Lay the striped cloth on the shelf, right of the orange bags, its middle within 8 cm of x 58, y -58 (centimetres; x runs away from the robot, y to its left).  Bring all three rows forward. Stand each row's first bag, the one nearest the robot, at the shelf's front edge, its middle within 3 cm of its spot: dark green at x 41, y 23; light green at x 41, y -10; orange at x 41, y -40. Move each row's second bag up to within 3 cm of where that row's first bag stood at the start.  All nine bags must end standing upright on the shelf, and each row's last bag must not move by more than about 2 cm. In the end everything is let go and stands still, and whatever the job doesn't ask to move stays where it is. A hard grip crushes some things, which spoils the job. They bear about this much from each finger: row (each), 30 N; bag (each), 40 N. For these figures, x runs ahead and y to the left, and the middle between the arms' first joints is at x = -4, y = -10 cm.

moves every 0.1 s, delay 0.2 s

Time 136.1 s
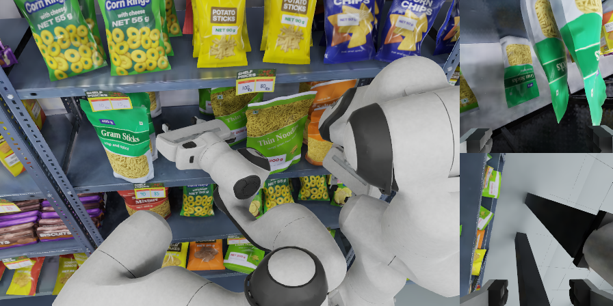C548 R577699393473589464540476412051e563573327 L466653422443505582420474446075e520637292

L555469463485542513500
L549473460483542512500
L538481458480541511500
L528491458477540510500
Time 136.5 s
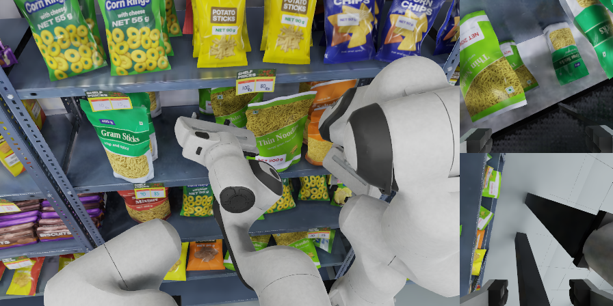C548 R577699393473589464540476412051e563573327 L488643414483514598409460490075e504634266

L518507462474539507500e390419477
L512520466471539505500e390418494
L509533475471540502500
L510541481472541498500
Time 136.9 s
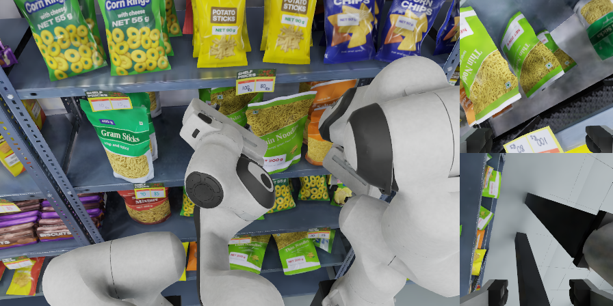C548 R577699393473589464540476412051e563573327 L499633403521529593418454533075e480622251

L510542490477538493500
L511539496482535488500
L511535506488527483500e492442550
L511533514492521478500e500438563
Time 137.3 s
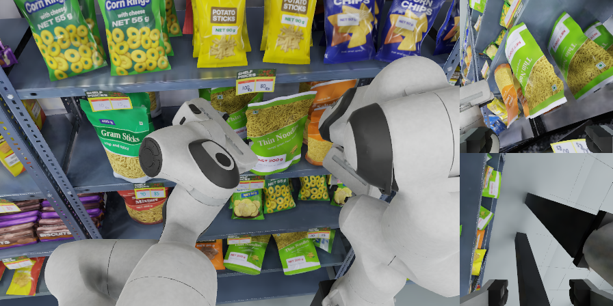C548 R577699393473589464540476412051e563573327 L503639399558545568438470572075e460604253

L509533527497513474500
L506534536499507472500
L501535544501498472500
L498535549502492473500
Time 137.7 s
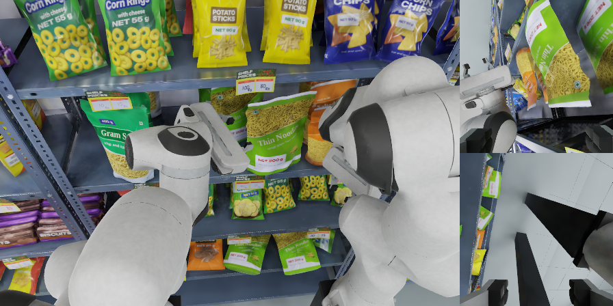C548 R577699393473589464540476412051e563573327 L505644403579530554449483584075e458590267

L498532542501491478500
L500529533500493483500
L504521518499497489500
L507514506498501493500
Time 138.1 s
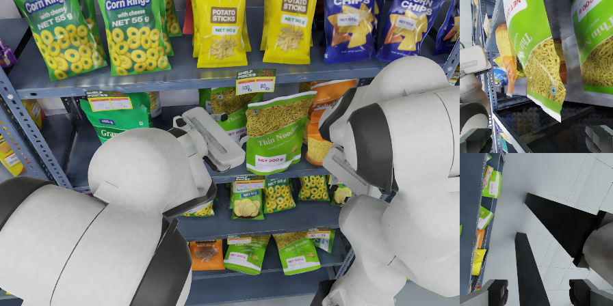C548 R577699393473589464540476412051e563573327 L502651416578505562438491578075e461577290

L508509498498503496500e493495517
L508505493498503498500
L507505491498504498500
L509506489497504498500
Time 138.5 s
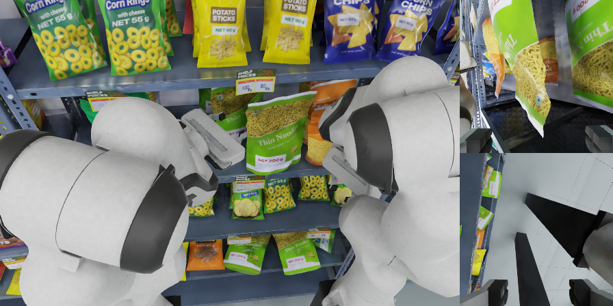C548 R577699393473589464540476412051e563573327 L501654422576500565435494575075e459573302

L509507489497504498500
L506507491497503499500
L502506494498502499500
L499503497
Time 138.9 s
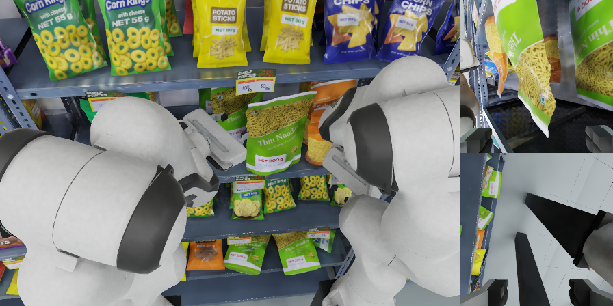C548 R577699393473589464540476412051e563573327 L503655421577499564436494577075e459573302

L499501499
hold
hold
hold
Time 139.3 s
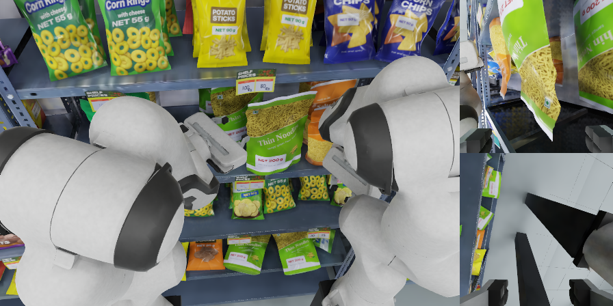C548 R577699393473589464540476412051e563573327 L503656420577499563437496577075e458573303

L502499504
L504499508
L509499519
L514499529
L519501536500500501495
L522503539500499502495
L524505537500499502493
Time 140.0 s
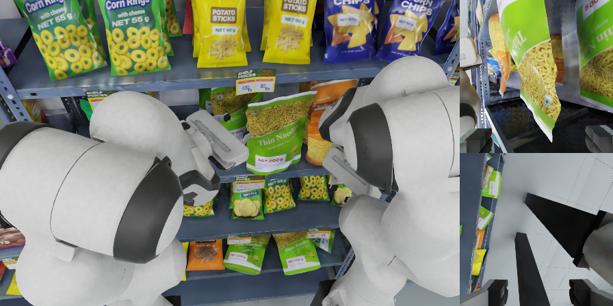C548 R577699393473589464540476412051e563573327 L505655422578498563437498578074e458572306

L526505534
L527504531501499502493
L527503528502498502500
L524502525502497502495
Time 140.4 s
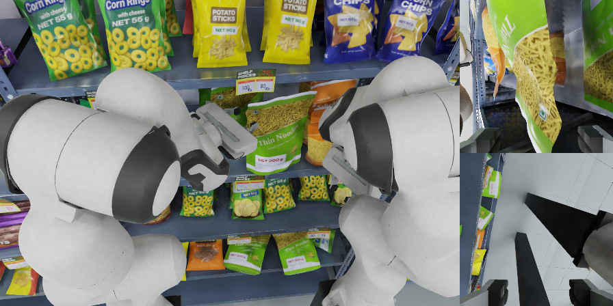C548 R577699393473589464540476412051e563573327 L511655430579499562438499579063e456571317

L521501523502497502500
L515501517501497502495
L510500513502497502495
L506500507502498502493
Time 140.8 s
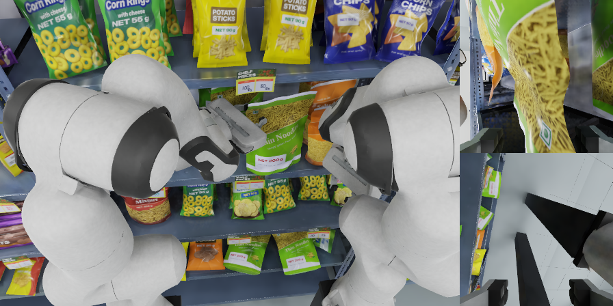C548 R577699393473589464540476412051e563573327 L518656435580499561439499580055e455571325

L504499502502500502493
L503499498502502502493
L504499494502504502493
L505498493502505502493
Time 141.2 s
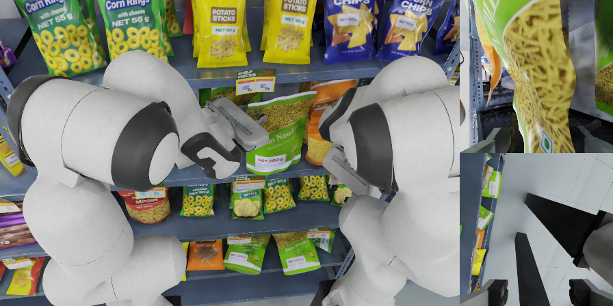C548 R577699393473589464540476412051e563573327 L519656436580499560440499580041e455571327

L504498493502505501495
L503498495501504501495
L501499496500502500493
L500499498500501500493
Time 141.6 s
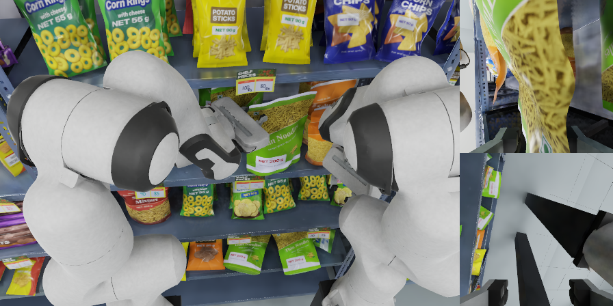C548 R577699393473589464540476412051e563573327 L520656435582499557443497582026e455571327

L500499498500501500493
L500498499501501500493
L500498499501501501493
L500498499500500500495
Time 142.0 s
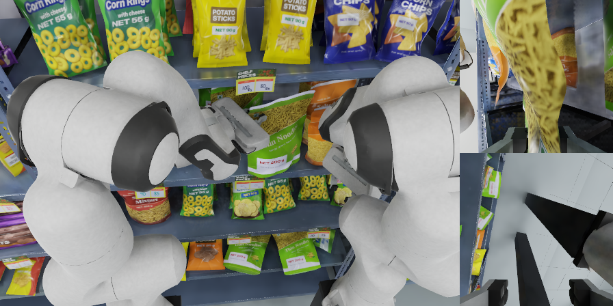C548 R577699393473589464540476412051e563573327 L521656435583499556444497583017e455571327

L499498500500500500495
L500498500
L500498499
L500491499500500501507
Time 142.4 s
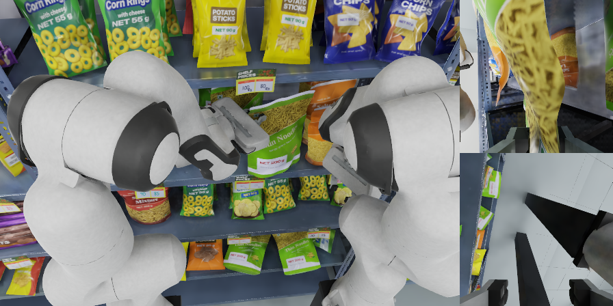C548 R577699393473589464540476412051e563573327 L521656434583499556444497583015e455572327

L500484499
L499484500
L499486500
L499489500
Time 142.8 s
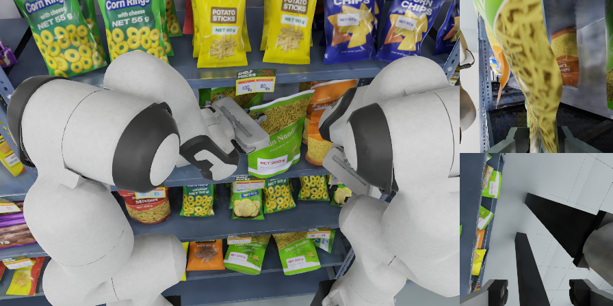C548 R577699393473589464540476412051e563573327 L521656434583499555445497583015e455571327

L499492500
L500494500
L499494500
L500494500
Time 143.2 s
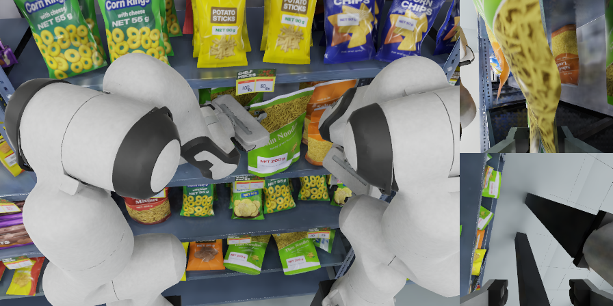C548 R577699393473589464540476412051e563573327 L521654434583499555445497583015e455571325

L500495500
L501497500
hold
hold
